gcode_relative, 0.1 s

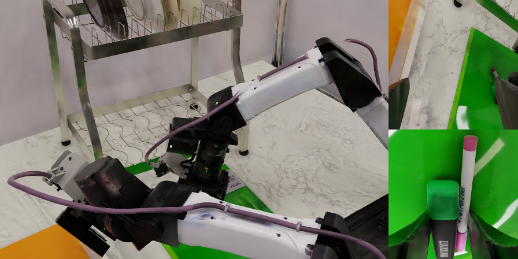R 242 72 24, 13 15 -98, 65 -76 -2, 36. L 217 319 170, 89 -11 -44, 15 -84 53, 84. Camera -481 626 826, 69 -48 -54, -57 -82 0

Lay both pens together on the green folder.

T1 G91 G1 X0.2 Y-0.6 Z-0.2 A0.0 B0.0 C0.0 S0.0
